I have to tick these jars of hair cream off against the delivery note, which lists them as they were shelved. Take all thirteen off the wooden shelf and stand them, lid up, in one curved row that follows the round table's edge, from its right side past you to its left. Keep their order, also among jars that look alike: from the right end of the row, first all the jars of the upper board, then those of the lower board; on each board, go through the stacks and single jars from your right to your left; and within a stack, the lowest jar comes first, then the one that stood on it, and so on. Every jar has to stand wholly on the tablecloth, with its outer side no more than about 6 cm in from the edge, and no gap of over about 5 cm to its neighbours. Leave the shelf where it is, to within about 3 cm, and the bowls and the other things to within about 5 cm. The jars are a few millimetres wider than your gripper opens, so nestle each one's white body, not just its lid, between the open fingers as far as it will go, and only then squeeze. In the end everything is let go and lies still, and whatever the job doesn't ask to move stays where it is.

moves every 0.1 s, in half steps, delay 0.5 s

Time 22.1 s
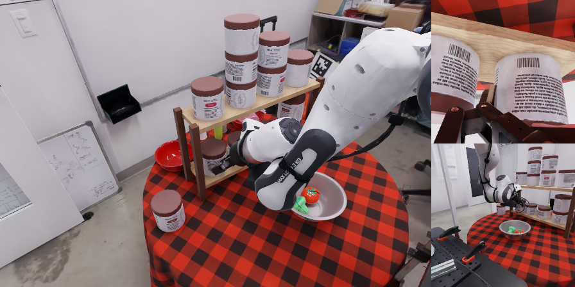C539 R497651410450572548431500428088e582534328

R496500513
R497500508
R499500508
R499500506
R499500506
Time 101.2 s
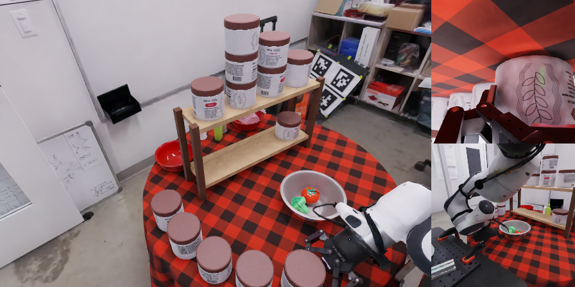C539 R549672322428565476532500405088e655555362

R503500495
R503500495
hold
hold
hold
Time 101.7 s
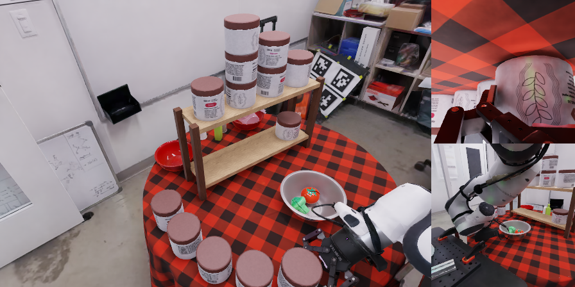C539 R547672323426564477530500405088e656557361

hold
R502500502502500498514
R502502502
R502504502
R502506502e500502500
R502506502e500502500
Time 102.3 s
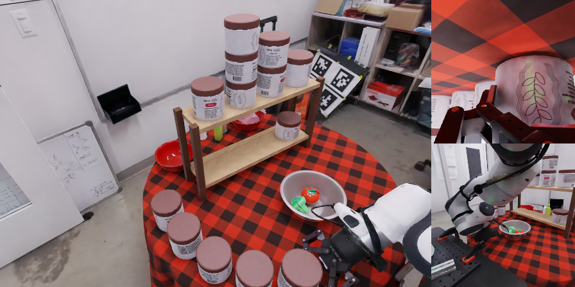C539 R547672323427564476531499405088e656557361

R502506502
hold
hold
hold
R501500496
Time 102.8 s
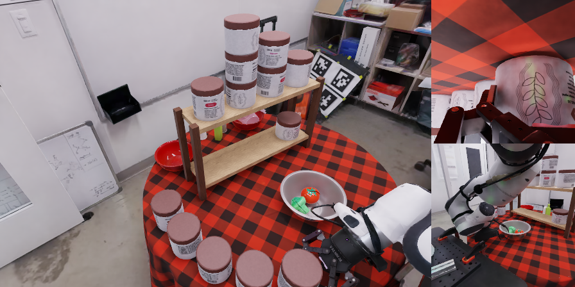C539 R548673323427564476531500405088e656557361

R501498494
R501498494
R499498496
hold
hold
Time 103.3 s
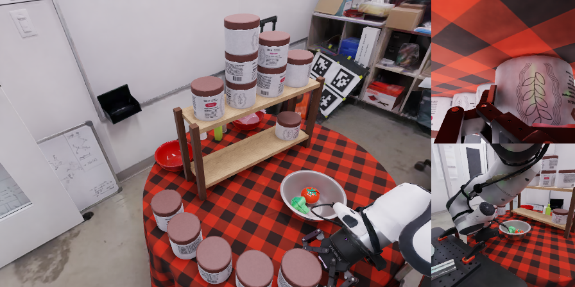C539 R548673323428565477531500405088e656557361

hold
R500500502
R500502502
R500504502
R500506500
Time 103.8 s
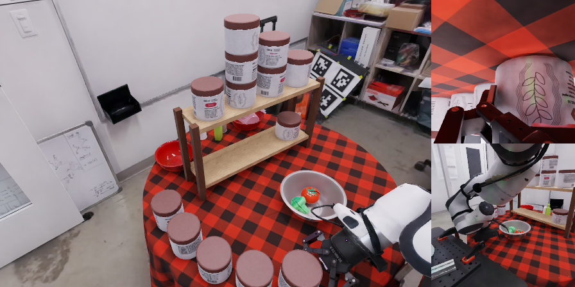C539 R548673323428565476531499405088e656557361

R498506500
R498506500e510512499
R498504502e510512499
R498504500
hold
R500502498
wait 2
R500504498499498504500
R500504498497498508500
R500504500495500511500
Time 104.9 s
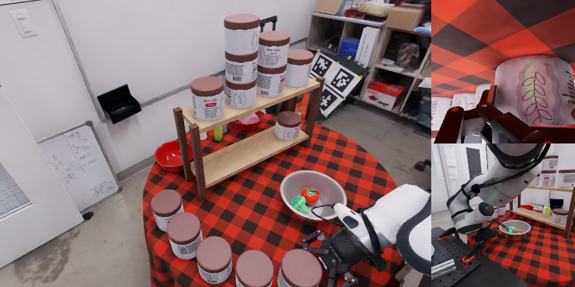C539 R548674323427564477530500405088e658559361

R500506502496500515500
R498506502498500512500
R496506503499500508500
R496508503
R494508503
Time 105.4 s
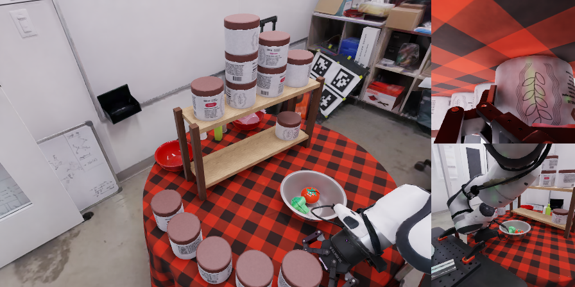C539 R548673322426563475531499405088e661561360

R496508503
R500508502
R502508502
R504508501
R504508501
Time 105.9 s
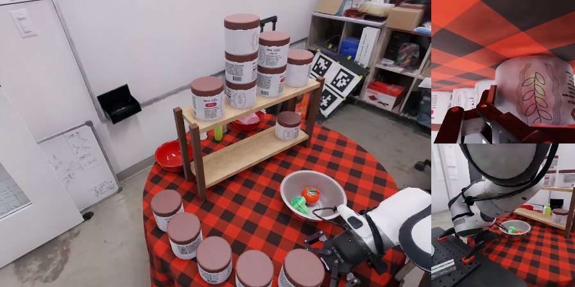C539 R548673323423558475530499405088e669566358

R504508501
R504508501
R504508501
R504508501
R506506501
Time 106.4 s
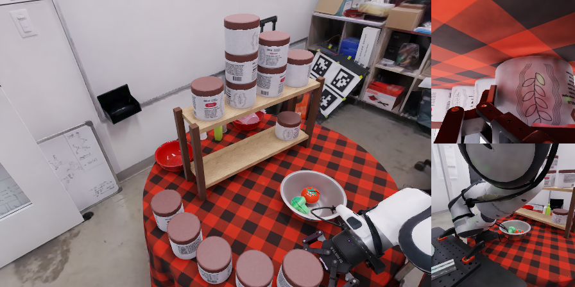C539 R547673323422558475531500405088e668567358

R506506501
R506506501
R506506501
R508506503503502492500
R508508503506502483500
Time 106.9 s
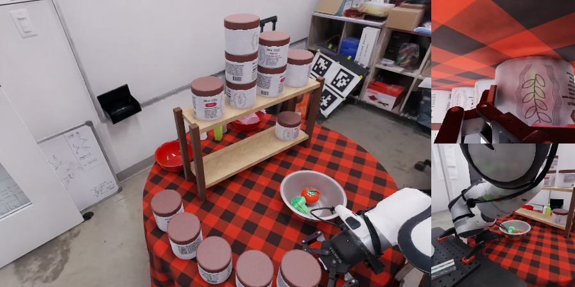C539 R547673322423558474531500405087e667566359

R508508503507502475500
R508510503508500469500
R510508503506498473500
R510508503505496479500
R510508503502498488500
R512504502501500492500
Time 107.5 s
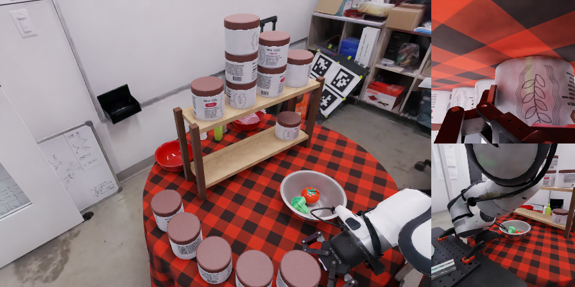C539 R546674322425561477530500404087e661563360

R510500501
R510496499
R506492497
R503490495
R501488494
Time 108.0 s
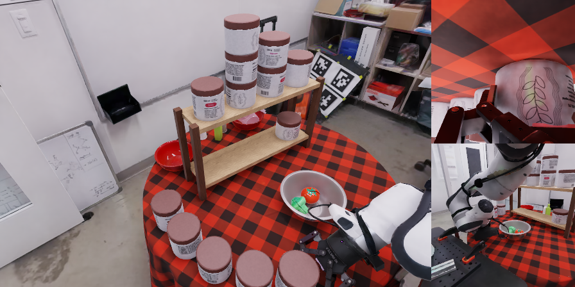C539 R547675323431569477532500405088e650554362

R499490494
R499492496
R500496498
hold
hold
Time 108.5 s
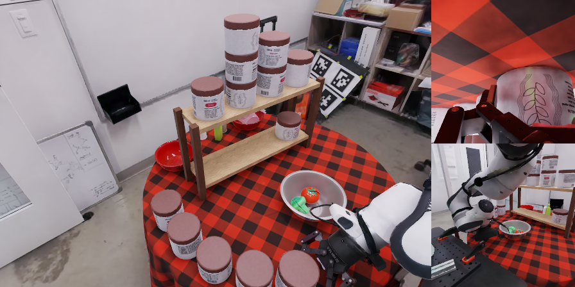C539 R548676323432570478530499405088e649554362

hold
hold
R515492506
R532482512
R545448516
